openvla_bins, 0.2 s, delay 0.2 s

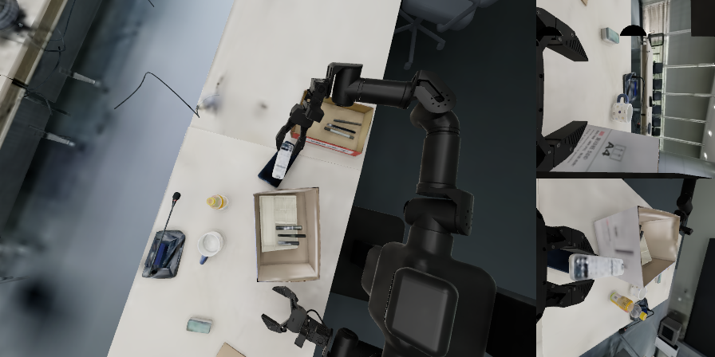R 68 -109 872, -35 77 54, -94 -31 -17, 51. L -17 495 921, -88 -34 33, 38 -92 9, 108. Camera 1056, 1 -12 -99

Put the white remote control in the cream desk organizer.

120 152 94 164 96 90 26 128 128 128 128 128 128 255
